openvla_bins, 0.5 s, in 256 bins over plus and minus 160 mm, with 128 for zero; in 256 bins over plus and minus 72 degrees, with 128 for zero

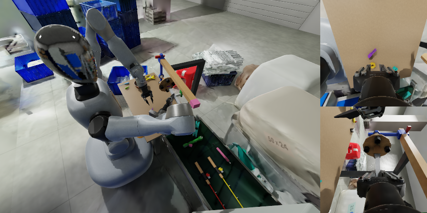R 103 -86 977, 42 -70 58, -2 -65 -76, 18. L -78 -23 1062, 29 77 57, 88 -45 15, 32. Camera 1304, 0 -65 -76

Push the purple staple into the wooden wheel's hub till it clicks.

128 128 128 128 128 128 0 121 144 131 135 138 150 79
